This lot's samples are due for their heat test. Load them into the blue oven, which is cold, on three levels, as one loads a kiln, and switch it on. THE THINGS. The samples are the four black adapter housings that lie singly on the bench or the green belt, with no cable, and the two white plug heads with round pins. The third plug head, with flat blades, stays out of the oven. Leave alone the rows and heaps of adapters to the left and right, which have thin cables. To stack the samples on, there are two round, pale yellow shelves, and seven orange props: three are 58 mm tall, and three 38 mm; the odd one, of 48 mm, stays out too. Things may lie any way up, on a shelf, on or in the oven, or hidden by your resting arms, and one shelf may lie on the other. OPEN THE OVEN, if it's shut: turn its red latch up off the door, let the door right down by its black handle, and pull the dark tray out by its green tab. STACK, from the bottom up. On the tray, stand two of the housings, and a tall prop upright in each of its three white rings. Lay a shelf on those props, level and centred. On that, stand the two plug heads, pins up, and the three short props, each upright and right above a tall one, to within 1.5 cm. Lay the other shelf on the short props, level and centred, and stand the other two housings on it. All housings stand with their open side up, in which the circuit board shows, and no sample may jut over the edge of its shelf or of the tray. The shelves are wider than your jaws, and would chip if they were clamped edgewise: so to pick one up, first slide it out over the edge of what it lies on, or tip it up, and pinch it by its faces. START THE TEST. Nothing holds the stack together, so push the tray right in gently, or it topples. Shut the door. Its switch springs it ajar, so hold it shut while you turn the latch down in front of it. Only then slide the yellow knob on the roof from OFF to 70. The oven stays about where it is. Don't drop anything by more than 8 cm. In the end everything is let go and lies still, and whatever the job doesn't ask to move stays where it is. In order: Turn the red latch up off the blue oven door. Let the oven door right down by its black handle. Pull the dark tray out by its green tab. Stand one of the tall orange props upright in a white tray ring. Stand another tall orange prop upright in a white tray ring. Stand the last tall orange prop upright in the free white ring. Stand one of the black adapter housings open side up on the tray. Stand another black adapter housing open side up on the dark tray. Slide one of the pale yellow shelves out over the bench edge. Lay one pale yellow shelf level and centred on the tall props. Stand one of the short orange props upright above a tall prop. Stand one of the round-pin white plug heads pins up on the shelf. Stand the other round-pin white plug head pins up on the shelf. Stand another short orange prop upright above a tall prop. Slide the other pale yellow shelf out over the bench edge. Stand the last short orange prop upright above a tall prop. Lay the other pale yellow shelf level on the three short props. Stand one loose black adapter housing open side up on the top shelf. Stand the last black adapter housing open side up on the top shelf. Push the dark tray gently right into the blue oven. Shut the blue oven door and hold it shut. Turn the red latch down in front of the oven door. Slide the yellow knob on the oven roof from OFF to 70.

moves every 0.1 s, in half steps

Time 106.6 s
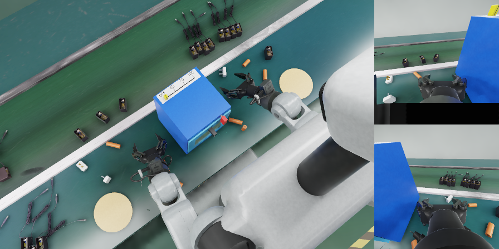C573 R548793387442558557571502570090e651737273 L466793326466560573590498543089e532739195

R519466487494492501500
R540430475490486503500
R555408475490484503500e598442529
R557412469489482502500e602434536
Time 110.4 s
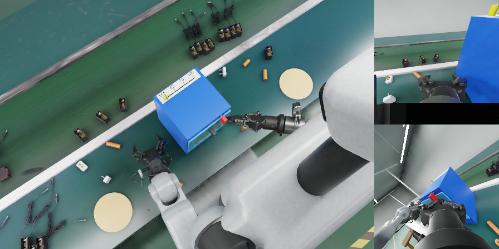C573 R539757334403517517524570567000e682705273 L466793326466560573590498543089e532739195

R484494488
R486498492
R484500491
R482498487
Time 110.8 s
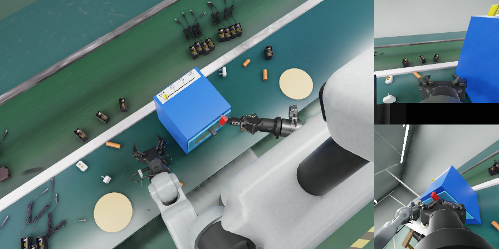C573 R536757332403517517525570567000e681706272 L466793326466560573590498543089e532739195

R481498486
R477498484
R477500484
R484498488
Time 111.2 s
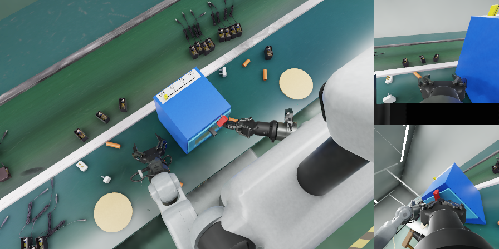C573 R532757329403517517524570567000e679708270 L466793326466560573590498543089e532739195

R487496491
R489494492
R491492496
R489488495
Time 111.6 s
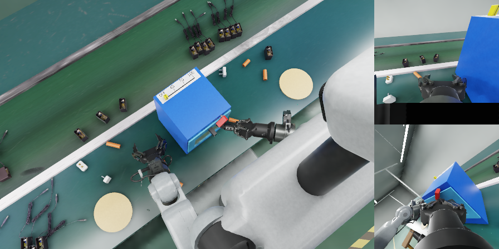C573 R531757328403518518525570567000e679709270 L466793326466560573590498543089e532739195

R487484491
R489482492
R491482496
R496488499
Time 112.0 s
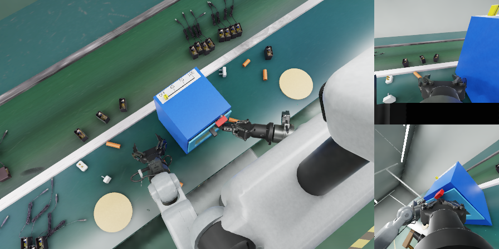C573 R529755326403517517524570567000e678709269 L466793326466560573590498543089e532739195

R497492500
R499494502
R499494502
R499494502
R499494502
R499494502
R499496502
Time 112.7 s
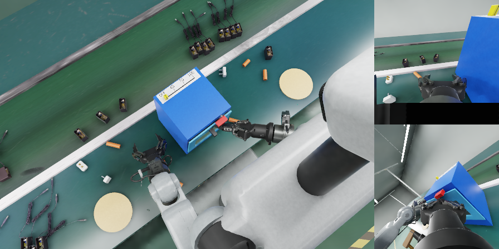C573 R529755326403517517524570567000e678709269 L466793326466560573590498543089e532739195

hold
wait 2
R520502497 L470492501
R541506495 L443484501
R554516490 L422478498500500500500
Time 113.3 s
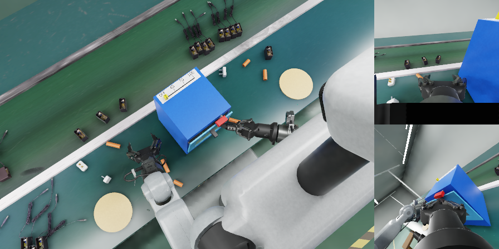C573 R533753327403515518523570568000e681706270 L459790326467560573591498542089e527739195

R556530494504484491500 L464474481500500483500e446490483
R560538502509472484500 L501466461501500471500e433466449
R547534514513468482500 L532464456502502470492
R531530515510470483500 L548472458503504472492
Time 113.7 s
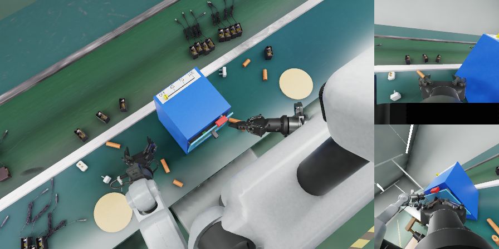C573 R542757327402522503517564575000e687700280 L461784320481564574588478542085e515733186

R519520514509478487500 L543482467500504480494
R518518516508478489514 L545482466501502481484e476450451
R518522513508476489508 L553478464504502478486
R519520518509478487506 L553482464502500477490
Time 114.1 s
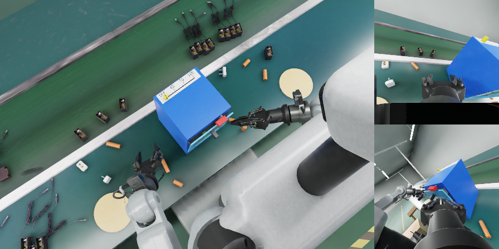C573 R545760330405529490509558581008e690700293 L472781313492565576584463540069e512723177

R520520517509478487506 L552480466504500478483e497450456
R520518517509476487507 L557480462504502478485e495440452
R520522520509476487506 L558480460504500478490
R519518521509478487510 L559478466506500477483
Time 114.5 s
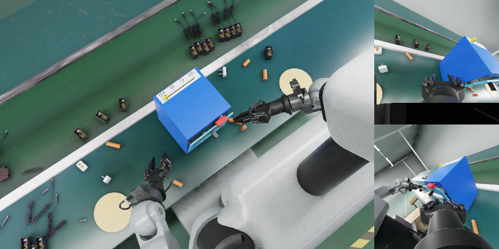C573 R548762333410536477500553585015e690699306 L484777306504563578576448538052e513713168

R519520521509478487508 L561476470508500476485e499438460
R520518520510476490506 L558478470506498477489e485430459
R521520522509476487510 L562480476505500479500
R524522522511476485509 L569476483508500476500
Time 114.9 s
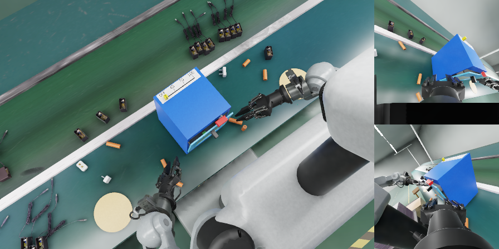C573 R552764336417544466489548587026e689696320 L497772301514557581566434535039e514702162

R519518521509478487506 L560474489509498477500e490452480
R521520522509478487508 L560476499509498477500e474456484
R521520522509478487507 L571478507509500477500
R522518524509478487505 L568476515511500478500
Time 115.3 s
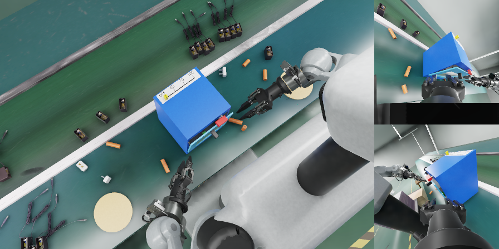C573 R555766339426552456478543588036e687693333 L509767301521548585554422531039e513697160

R521518522509478487500 L564476524511498478500e484498501
R521518525509480487500 L560474533511498481500e478506506
R520516527509480487500e476478557 L564474534513500482500
R520516527511478488500e477488550 L562472537514498481500
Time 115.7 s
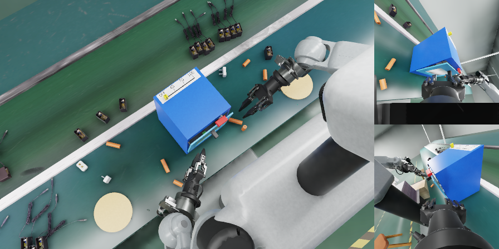C573 R558769341438559449467540586036e683690343 L522761308526537589542413525039e513699161

R521514530511478488500 L561476539513498482500
R516512529510482490500 L552478537513498485500e512532514
R508506523507490493500 L534486525510498490500e503520510
R512510524507484490500 L514496508
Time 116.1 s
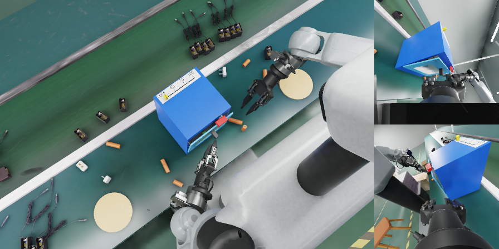C573 R562771345450566445458537583036e679692349 L530757313528528592534408518039e515704163

R522516528511474485500
R506508529507486493500e475506531
R502504524507488493500e476498530
R520514524509482487500
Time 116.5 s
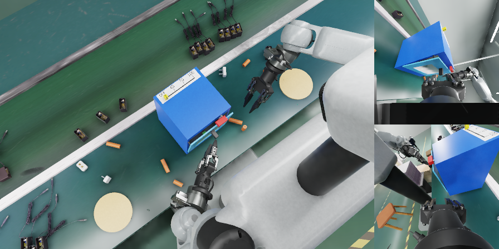C573 R565773348463573443449535578036e673695354 L530757313528528592534408518039e515705163

R513508527507482490500
R504504518504492495500
R504506515504494495500e488482523
R512510514505490494500e485478528
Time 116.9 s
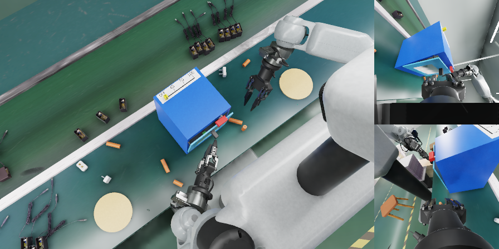C573 R566774349469575442443535575036e670696357 L530757313528528592534408518039e515705163

R516508522507488490500
R514506522506488492500
R507506517505490494500
R505506511502496497500e491486516
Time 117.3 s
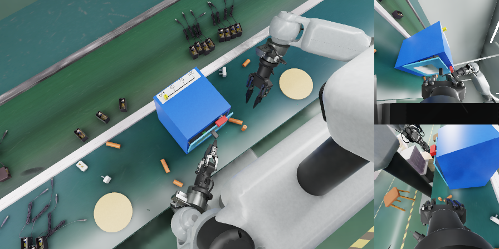C573 R568775352479579443437534570036e666696361 L530757313528528592534408518039e515705163

R501502506e499482512
R509504509
R506504509
R505504506
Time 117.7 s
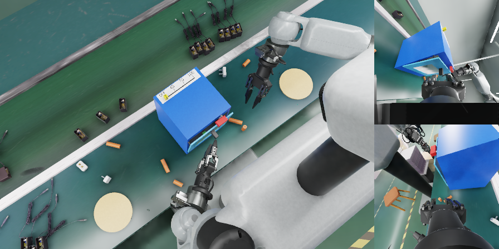C573 R568775352479579442437534570036e666694362 L530757313528528592534408518039e515705163

R505504506
R504502505
R502502504
hold
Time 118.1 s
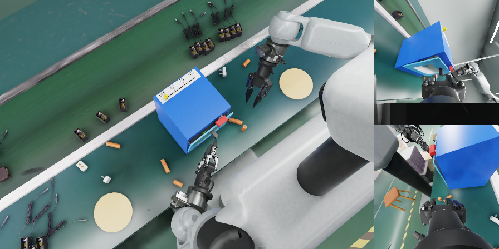C573 R568775353479579443438534570036e666694362 L530757313528528592534408518039e515705163

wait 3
L507506515
L510508527
L508506523
L507506517
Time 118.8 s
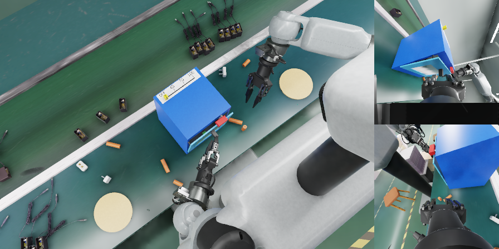C573 R568775353479579443438535571036e666694362 L532758318527528592533407518039e516709165

L506508516
L506504516
L505504514
L504504508e485506507
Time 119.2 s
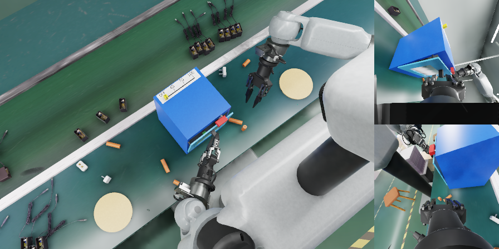C573 R568775353479579443438535571036e666694362 L533759321527528592533407518039e517713168

L504504508e483506507
L505506511
L503504512
L501502508498500499475
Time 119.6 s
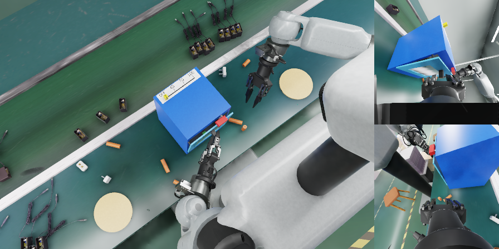C573 R568775353479579443438535571036e666694362 L533760322527528592533407518036e515715169

L500502503498500499475
L502500501500500500483
L500502500499500502494
L500502500499500502494
L500502500499500502494
L500502500500500500504
hold
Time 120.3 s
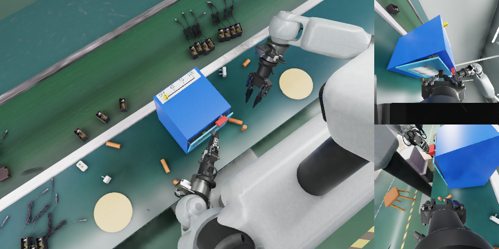C573 R568775353479579443438535571036e666694362 L533760323527528592533407518021e515715169

hold
hold
L508504489505504506500
L517508480512508511500
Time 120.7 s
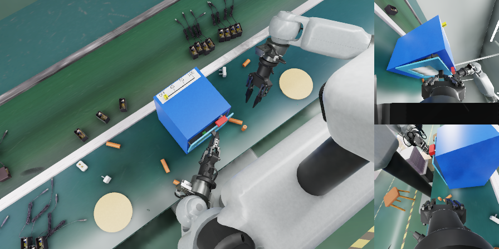C573 R568775353479579443438535571036e666694362 L534760322528526593536408515021e515714169

L524516470516512516500
L527520465519512518500
L529524464519514518490
L529528464518514520490
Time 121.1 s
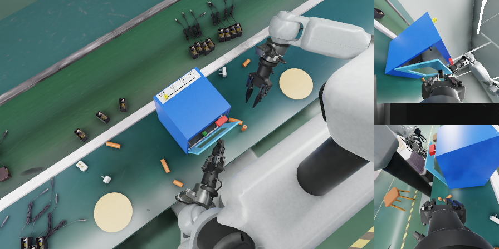C573 R568775353479579443438535571036e666694362 L539763316533516593549413498021e512711167

L527532465516512522504
L526534467516512522500
L525538469516512522490
L522540469515512523490
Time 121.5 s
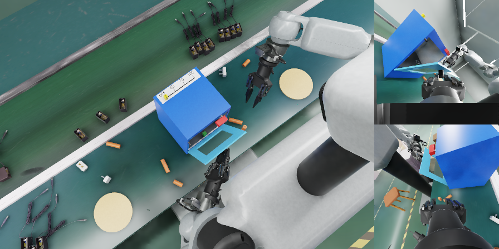C573 R568775353479579443438535571036e666694362 L544769309538509592562424482021e511712168

L520540472514512522504
L518540476515510523500
L515542479515508523500
L514544481515508523500
